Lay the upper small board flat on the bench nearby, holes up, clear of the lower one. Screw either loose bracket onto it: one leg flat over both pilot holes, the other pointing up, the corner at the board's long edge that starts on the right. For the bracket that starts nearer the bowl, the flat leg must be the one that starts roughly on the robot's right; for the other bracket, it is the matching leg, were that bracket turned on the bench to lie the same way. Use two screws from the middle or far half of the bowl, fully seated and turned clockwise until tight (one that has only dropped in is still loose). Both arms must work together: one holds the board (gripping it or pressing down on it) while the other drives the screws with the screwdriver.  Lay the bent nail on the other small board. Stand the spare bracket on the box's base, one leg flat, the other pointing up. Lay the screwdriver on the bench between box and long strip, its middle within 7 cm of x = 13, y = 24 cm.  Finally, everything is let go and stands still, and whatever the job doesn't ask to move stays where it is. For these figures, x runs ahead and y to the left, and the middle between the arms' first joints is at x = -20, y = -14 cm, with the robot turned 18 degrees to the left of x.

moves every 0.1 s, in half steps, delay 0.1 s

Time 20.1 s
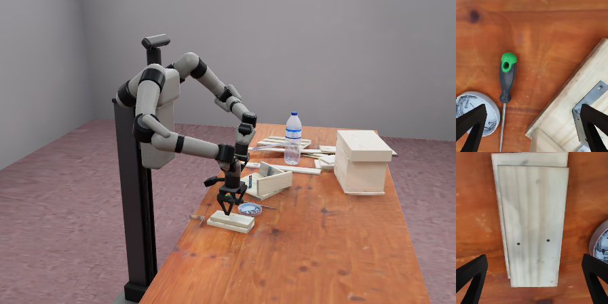C521 R506699626500600500540500591088e432615615 L508694685484598489524515596089e497622775

L484530444510516481500e526472423
L491526457510514480500e520470431
L498522469507514483500e514474444
L505516479505510485500e509478459
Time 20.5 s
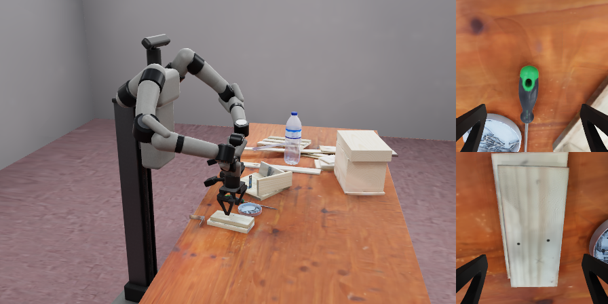C521 R506699626500600500540500591088e432615615 L504701677495600498536504593089e502618763

L508508487503506490500e506486475
L503500490e502494489
L502498495
hold
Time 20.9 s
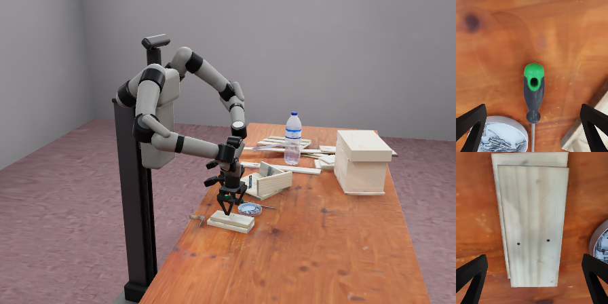C521 R506699626500600500540500591088e432615615 L505702676499600500538501593089e503616758

hold
hold
L502506499499500498486
L502512499500500500486
L500518500500500500465
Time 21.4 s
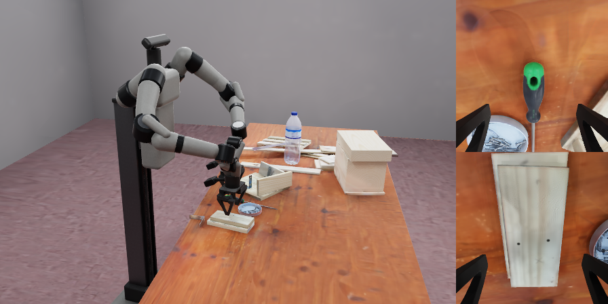C521 R506699626500600500540500591088e432615615 L506703676500600499538501592078e502616758

L499518498500500500472
L496520499499500503485
L494516500
L494514500501502502494
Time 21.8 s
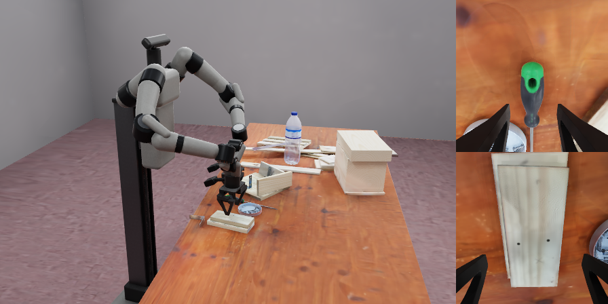C521 R506699626500600500540500591088e432615615 L507706676500600499538501593045e502617757

L496514499500502500494
L495516498
L494514500
L494514500
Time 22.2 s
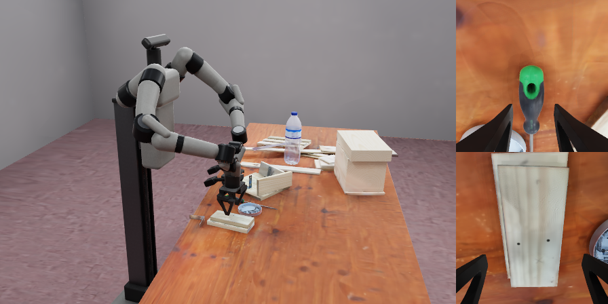C521 R506699626500600500540500591088e432615615 L507708676501600499538500592039e502619757

L494512500
L493512498
L495512498
L495512498
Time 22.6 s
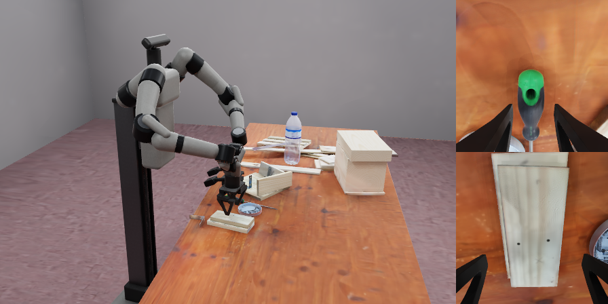C521 R506699626500600500540500591088e432615615 L507710676501600499538500592039e501620756

L494512500
L494512500
L494512500
L494512500
